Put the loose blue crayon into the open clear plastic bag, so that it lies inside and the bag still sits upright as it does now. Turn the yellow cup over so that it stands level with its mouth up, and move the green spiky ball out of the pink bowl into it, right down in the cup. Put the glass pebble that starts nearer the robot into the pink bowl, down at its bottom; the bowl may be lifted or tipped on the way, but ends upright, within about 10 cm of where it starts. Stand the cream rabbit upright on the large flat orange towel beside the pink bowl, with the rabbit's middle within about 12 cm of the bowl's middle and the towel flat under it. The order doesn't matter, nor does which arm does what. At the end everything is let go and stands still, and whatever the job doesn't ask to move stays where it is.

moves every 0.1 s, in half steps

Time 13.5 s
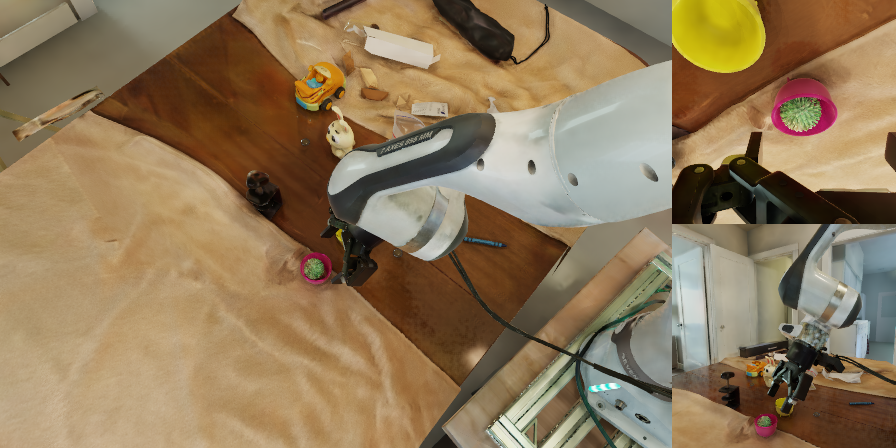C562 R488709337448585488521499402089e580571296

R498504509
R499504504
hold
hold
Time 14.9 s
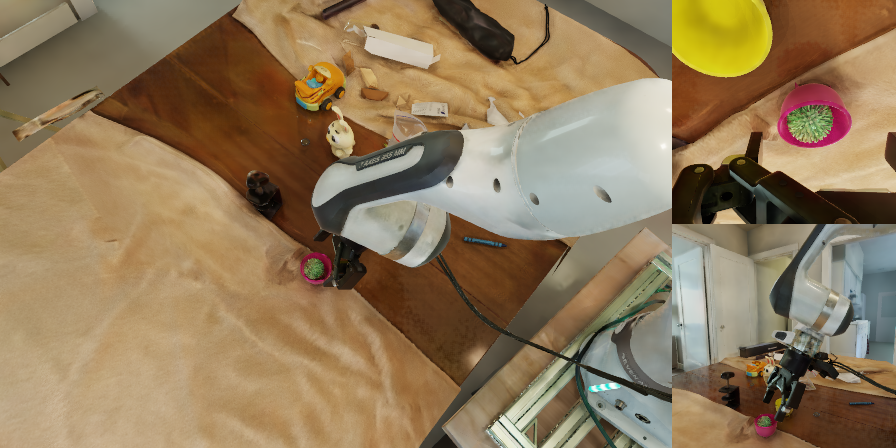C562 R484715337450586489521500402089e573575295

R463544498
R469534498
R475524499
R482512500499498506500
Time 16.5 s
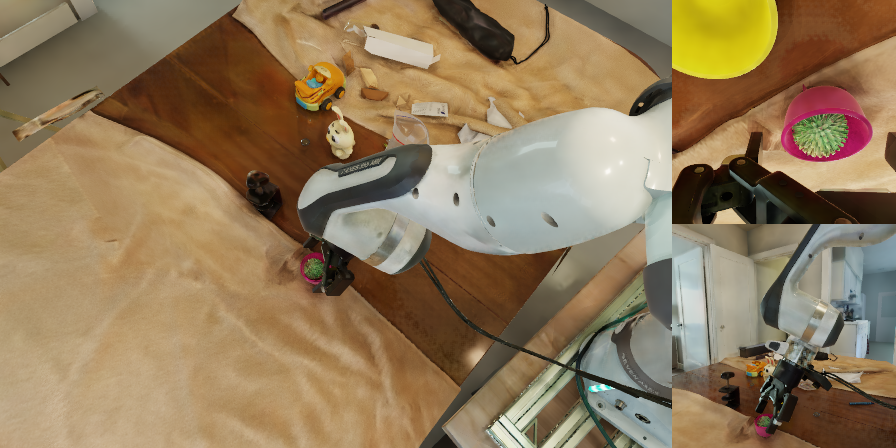C562 R480721337449585489521500402089e567580294

R502502502500500500460
R502500502500500500460
R500500502500500500460
R500500502500500498460
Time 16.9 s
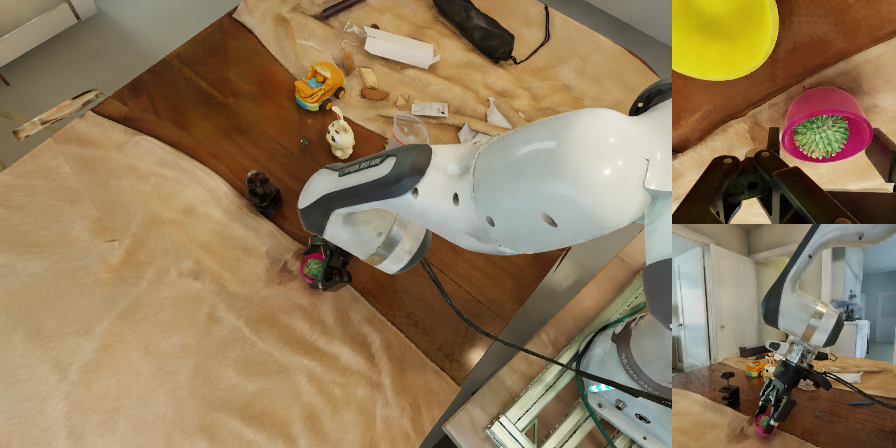C562 R480721337449585489521500402063e567580294

R500500500500500500460
R500500500500500498460
R500500500500500498460
R500500500500500498460
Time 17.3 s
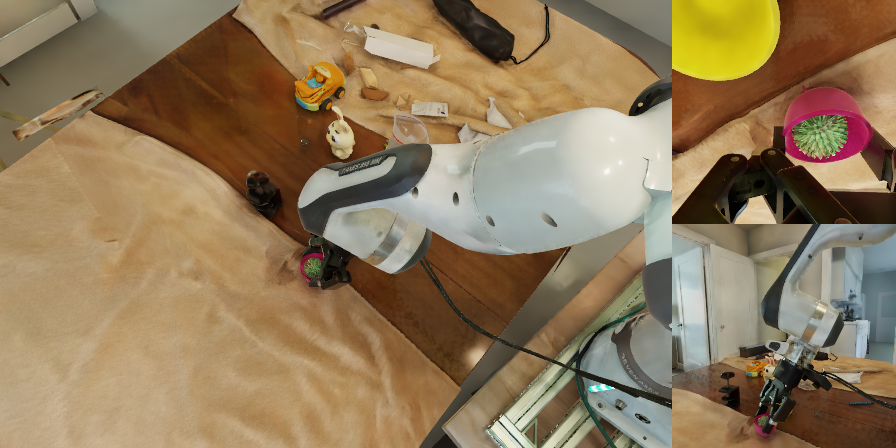C562 R480721337449585489521500402060e567580294

hold
hold
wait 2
R502488498
R502478500
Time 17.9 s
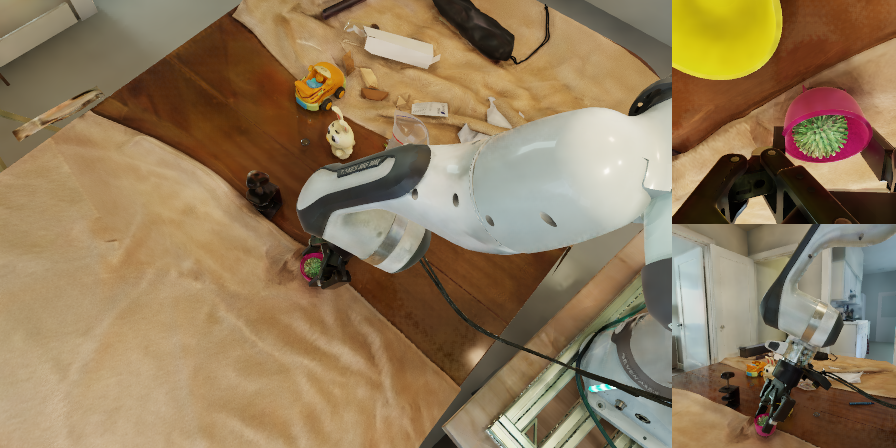C562 R480721337450586489521500402060e567580294

R502454512503498493490
R505432522508494488490
R509426535514488477490
R514434536515488476490
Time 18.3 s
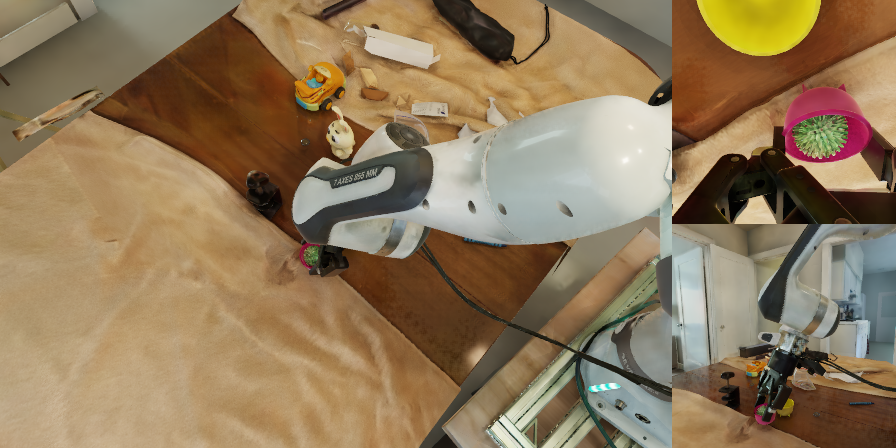C562 R480715342459591490526502404060e569578294

R519442543520486467490
R520458535515488472490
R534464544520482459490
R529474533516486468490
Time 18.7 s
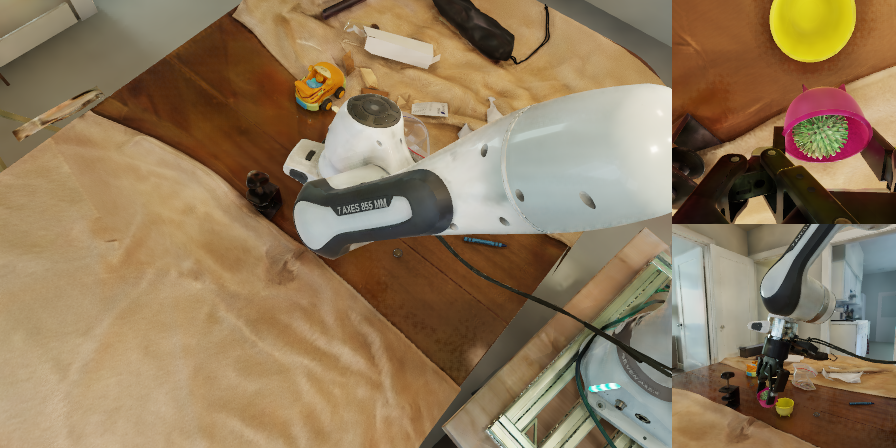C562 R484709349477597497536506407060e571576292

R539472551523480454490
R555474558529474441490
R570472571538468427490e464528463
R579476563541466424490e458536454
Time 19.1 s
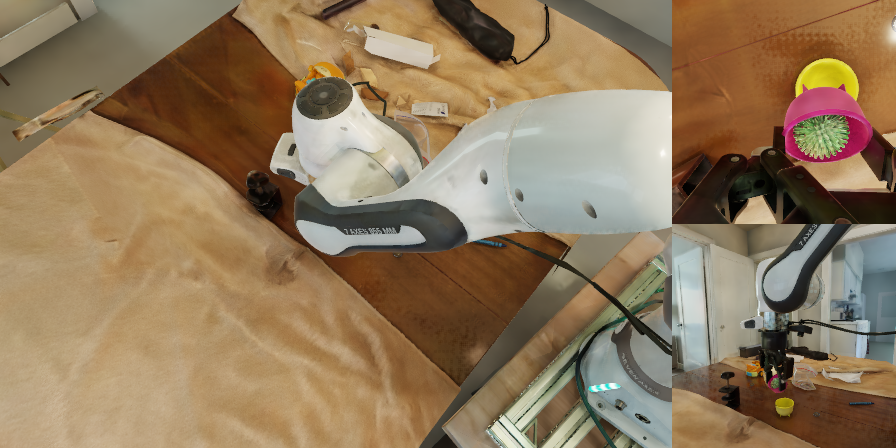C562 R495704358507599510551505414060e570578288

R583482554541464424490
R572504534534470438490
R558522523528476449490
R535532511518486470490
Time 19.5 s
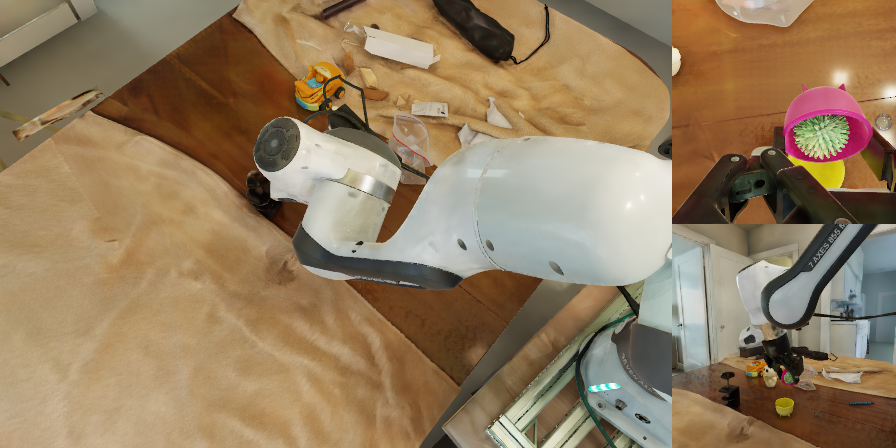C562 R506704363534589530564501423060e565582282

R518534508511492483490
R507522505505496493490
R498510502
R492502500
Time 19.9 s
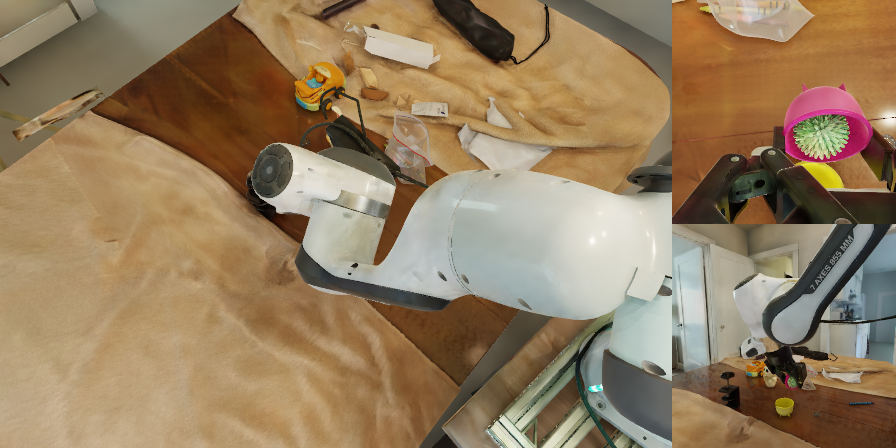C562 R509708364539585534565500424060e561586279

R491498496
R491498496
R493500495
R495502495
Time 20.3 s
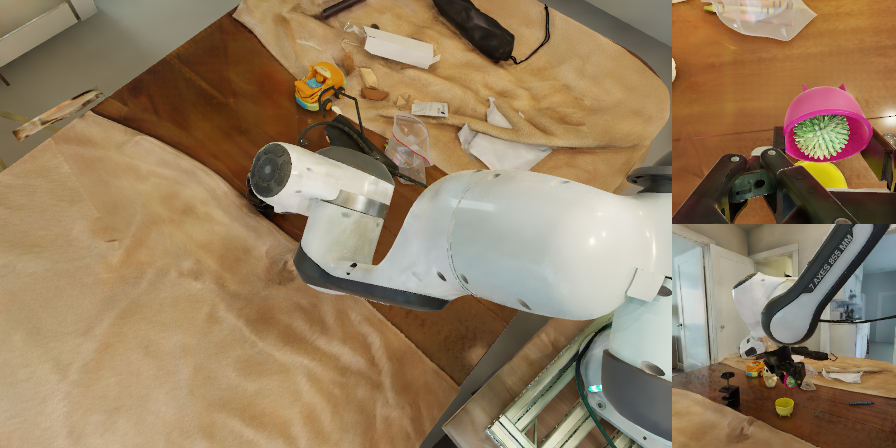C562 R508707364539586534566501425060e561586279

R497502495
R499502494
R499502494
R499502494
R499502494
R501502496
R501502496
R501502496
R502502498
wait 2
R504502497
R504502499
hold
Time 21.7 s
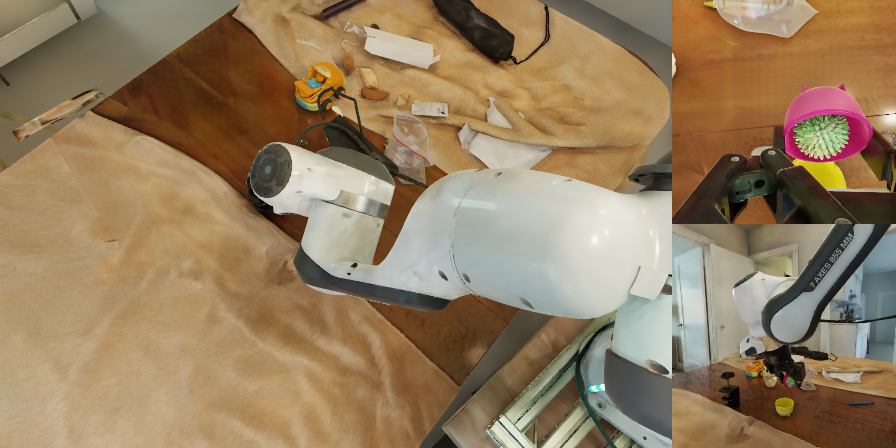C562 R508707364538586534566500425060e562586279

hold
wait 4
R498504498505500495490
R498504498510500490490
R498510498521502475490
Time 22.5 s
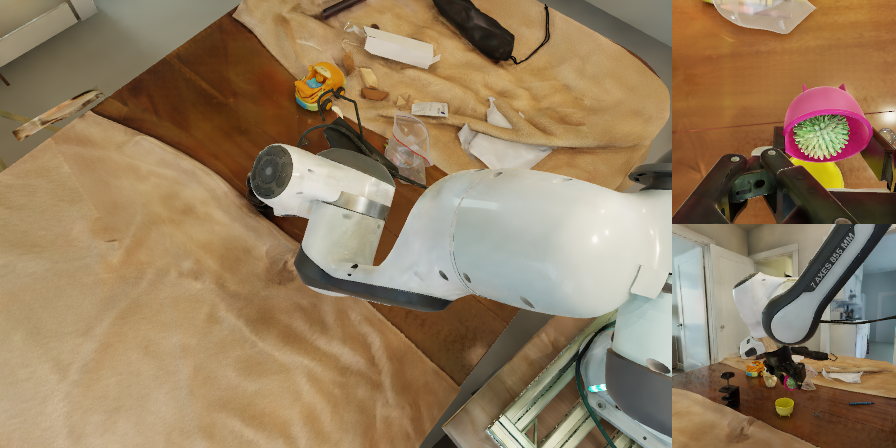C562 R508708363539586533566499425060e561587278

R496512503533502462490
R491512508545502452490
R484512513554500446490
R481508516558498445490
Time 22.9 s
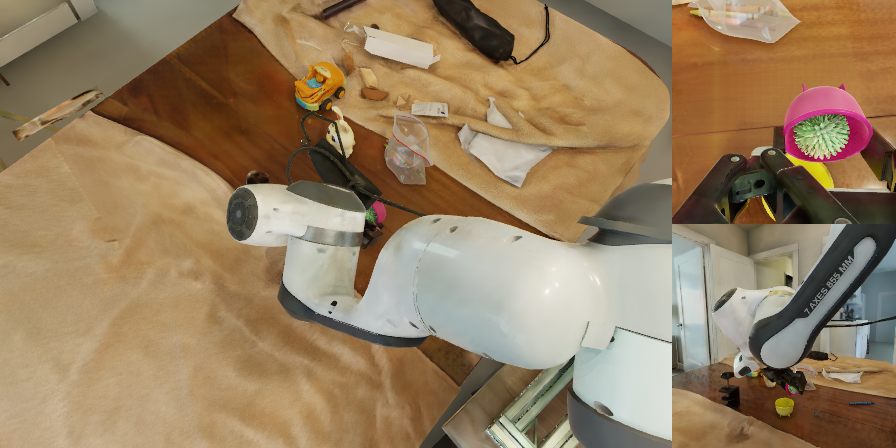C562 R509711360553574541565495424060e555596273

R479504519558496447490
R478496521555496452490e436642460
R477488519554498456490e447632472
R477482519549498461490
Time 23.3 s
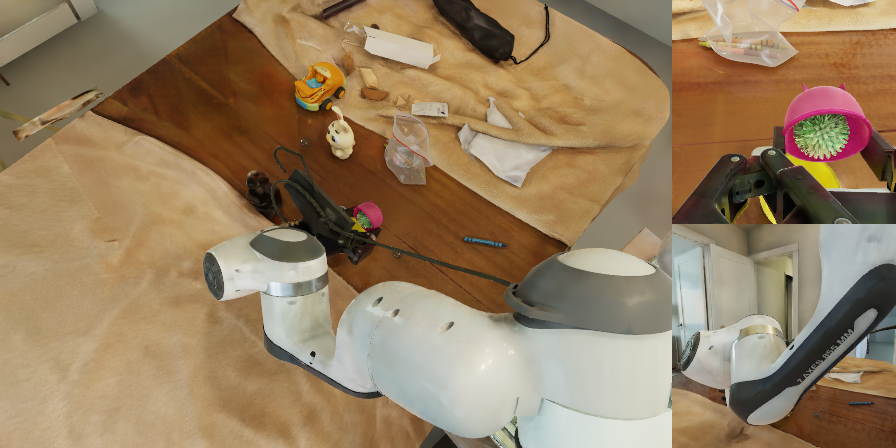C562 R508713359566551554566495425060e547612268

R477480517546498464490
R477480517544498466490
R479482515542498467490
R478484513537498472490
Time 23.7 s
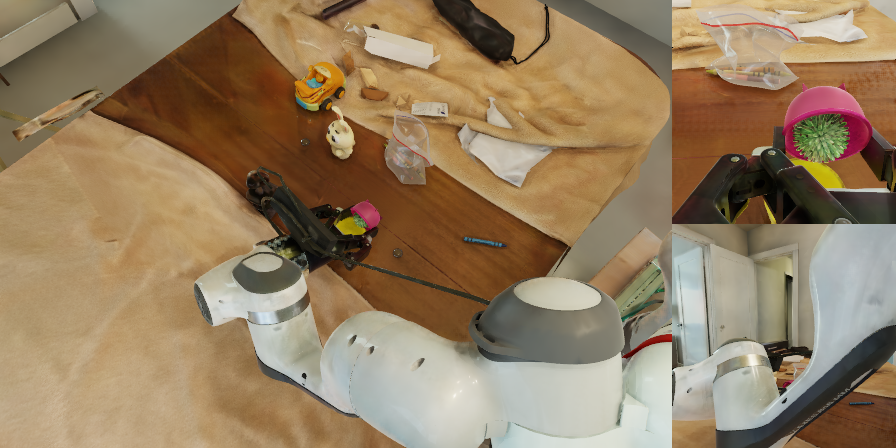C562 R507712360572534560565495424060e543623266

R480486510534498479490
R482486510528498486490
R484484510523498491490
R485480507521498494490
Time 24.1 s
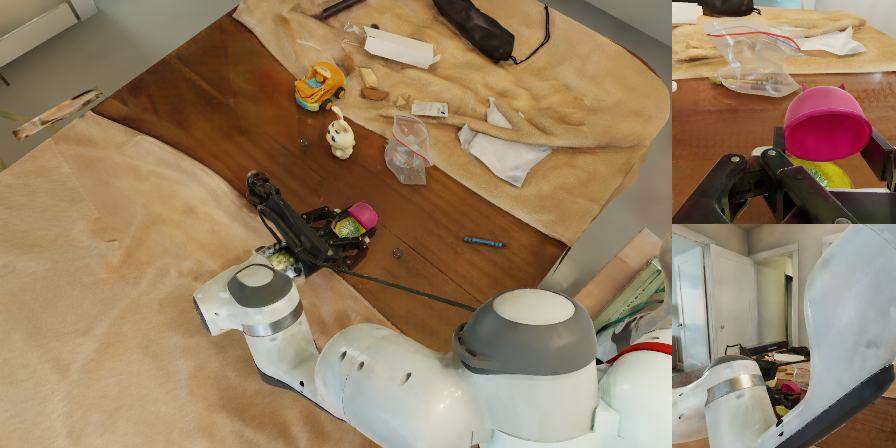C562 R506713360574527562565495424060e542629266

R487478507519498494490
R487480507517498494490
R489486504515498495490
R493494504510498498490
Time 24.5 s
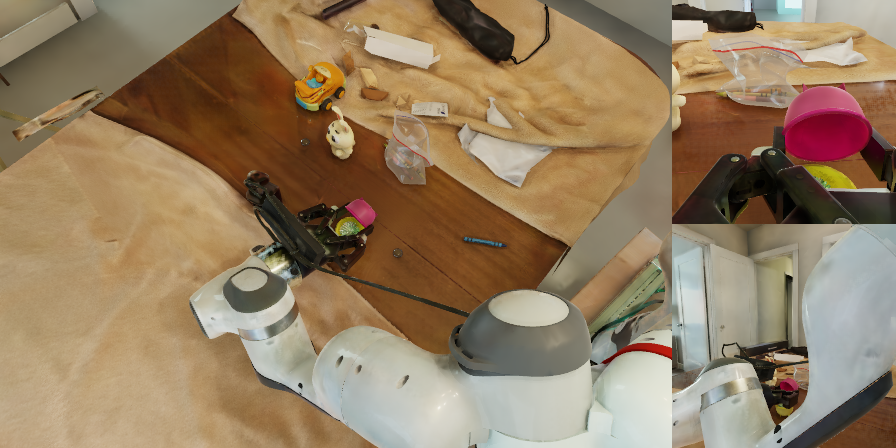C562 R505710361574522564566499425060e541631267

R496498503506500499490
hold
hold
R500496502
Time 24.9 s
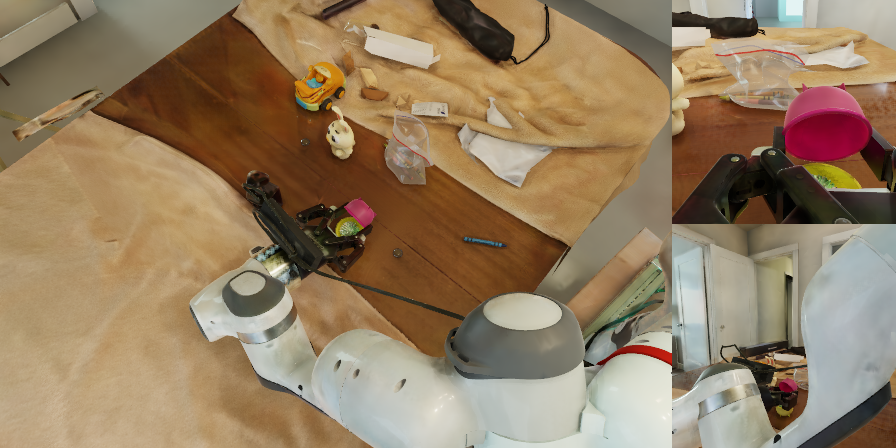C562 R505711361574519564566500425060e541633267

hold
hold
hold
hold
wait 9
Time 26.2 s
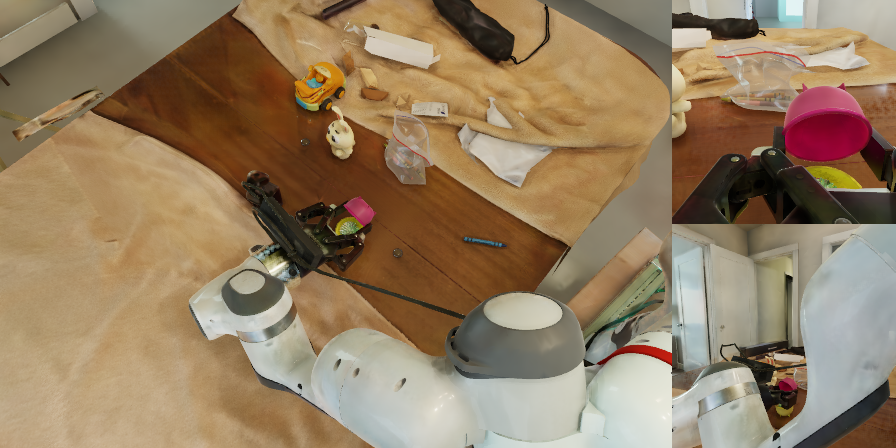C562 R505710361574519564566500425060e541633267

hold
hold
R502502498
R504502497
R504502497
R504504497
R502504498
R502504498
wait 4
R498490498495498507490
R498482498488498513490
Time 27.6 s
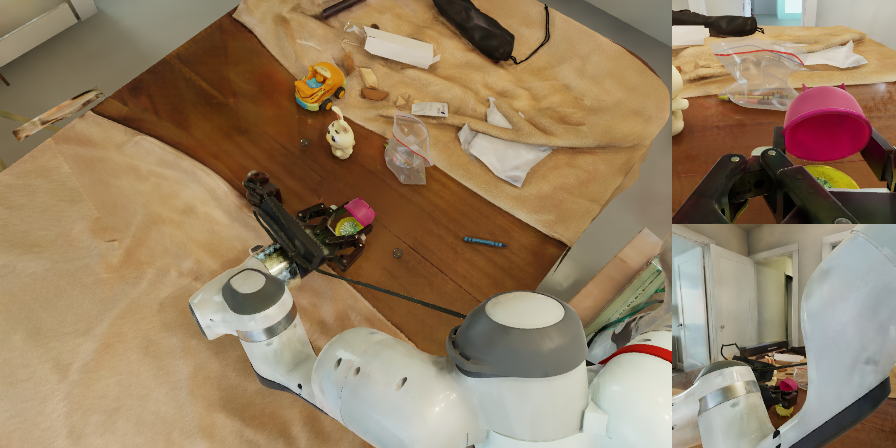C562 R505710361574521564566500424060e542630267

R490470490472498532490
R484460483457498548490
R473466467441500561490
R469476451433500569490
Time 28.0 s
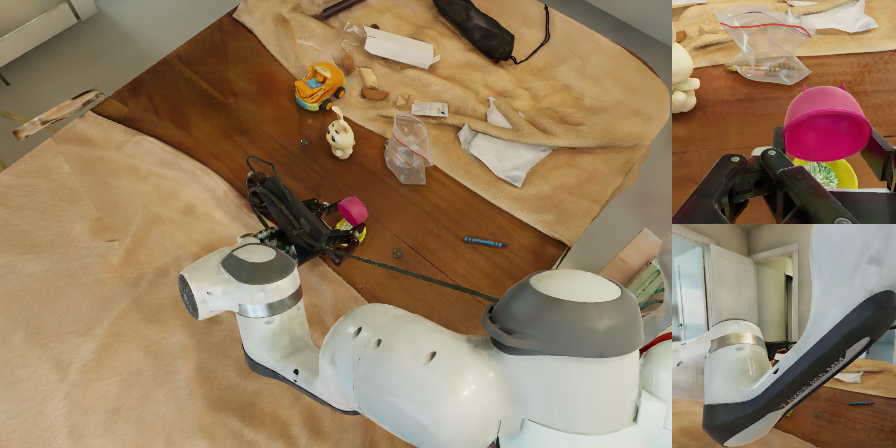C562 R500707359565549558567500425060e546615267

R465490440428500574490
R464498436428498576490e599318581
R464504436428498576490e604338597
R464506434426498577490
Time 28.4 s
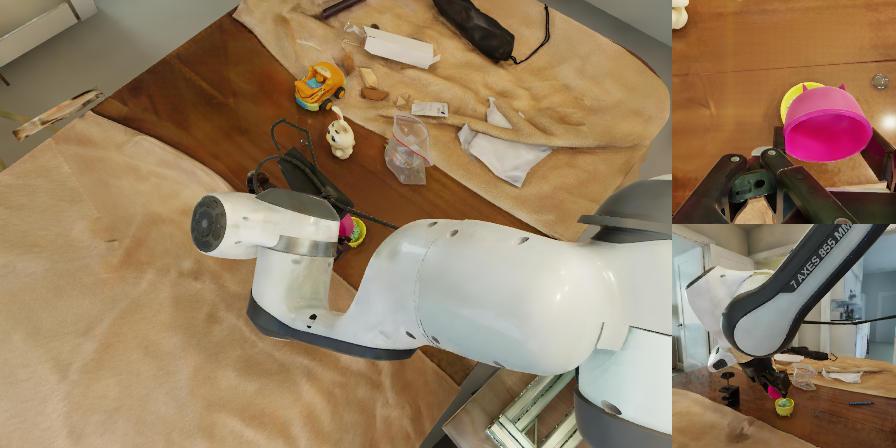C562 R492707350539585535567500426060e558591276

R460504437426498577490
R459500441428496576490
R458502445430496576490
R457508450434496575490
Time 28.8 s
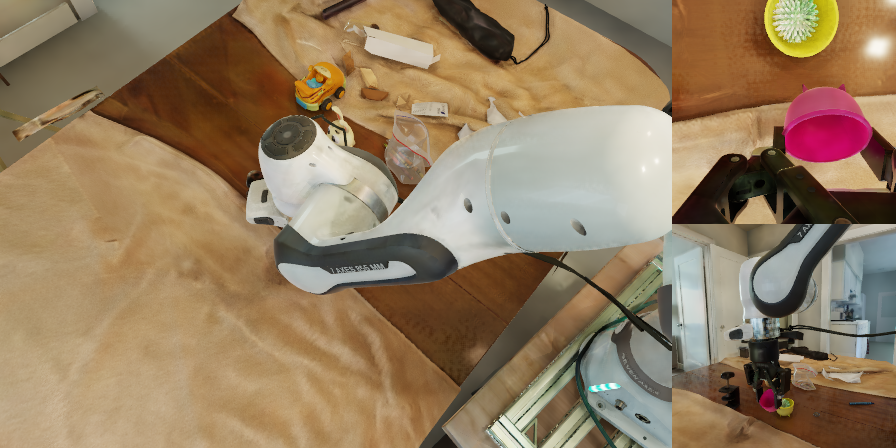C562 R485709339501600497568497426060e569578291

R459518462439496572490
R463530471445496569490
R472540485460498553490
R479548498474498540490
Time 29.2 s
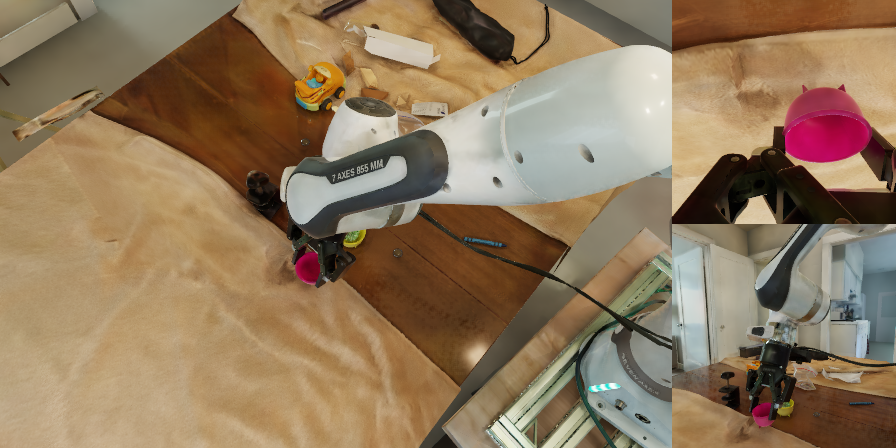C562 R480711331469589467568497427060e572576301

R485552505486498523490e470528541
R485558507494496511490e464532532
R488554511
R488548519
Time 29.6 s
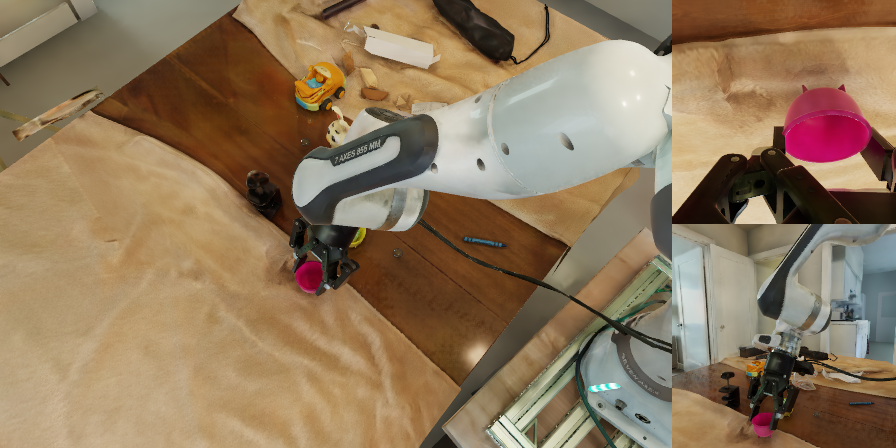C562 R479716329463585462569498428060e571578305

R486538523
R485530528
R486526530
R486526530
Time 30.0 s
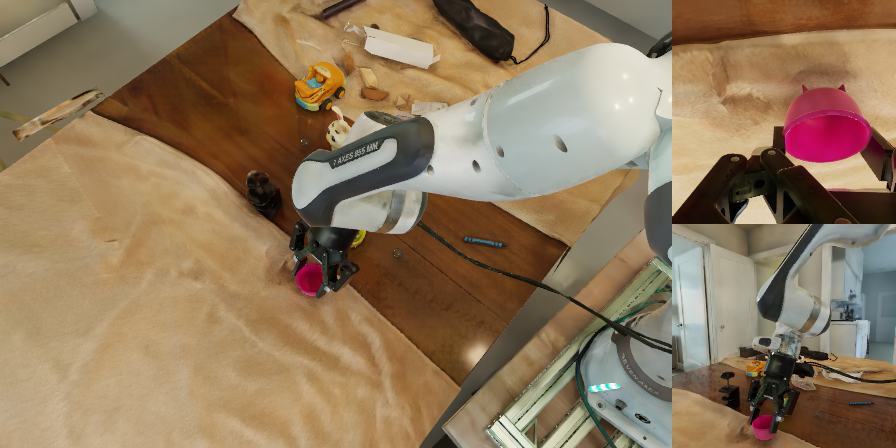C562 R479717328463585462570498428060e570579305

R486526530504500501523
R489526525504500501523
R492520518504500499523
R494512509502500500515
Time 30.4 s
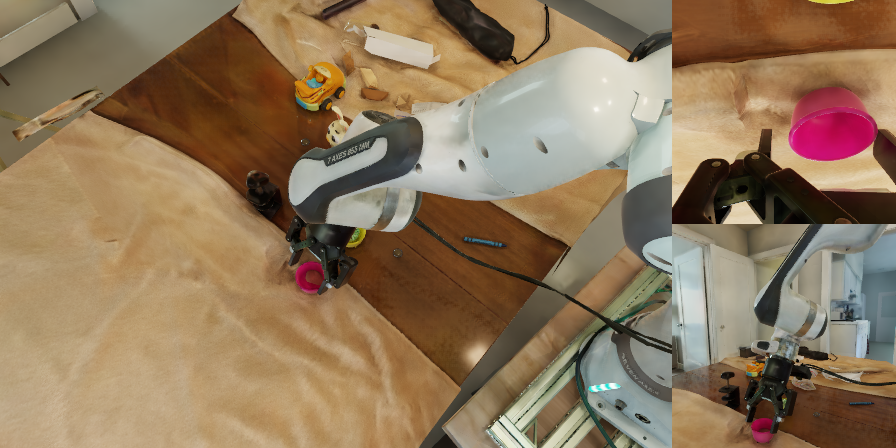C562 R478720332463585463570500428079e567581306

R496504501500500500506
hold
R502494498
R504494499
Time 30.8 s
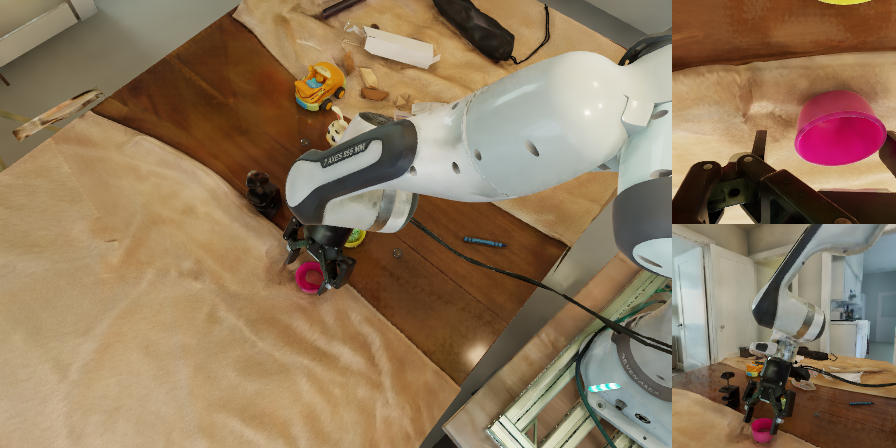C562 R477721332463585463570500428083e566582306

R504494499
R504494499
R504494497
R504494497
R504494497
R504494497
R504494497
R505496497
R505496497
R505498497
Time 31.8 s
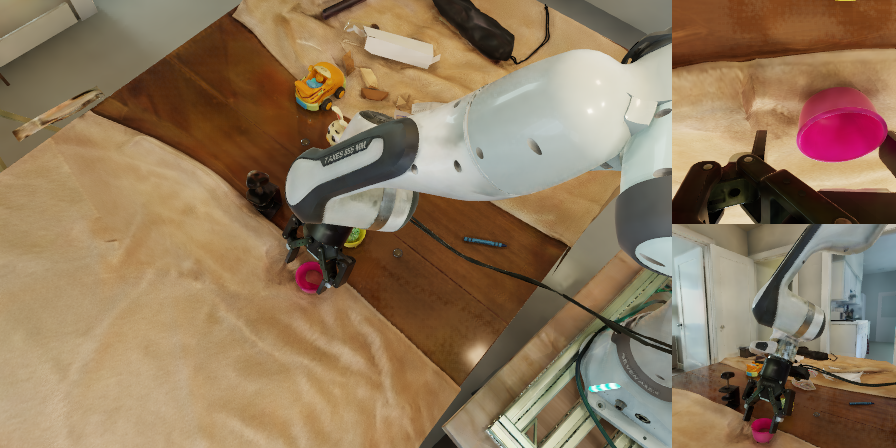C562 R477720332462585464570500428083e567581306

R505500497
R505500497
R504500497
hold
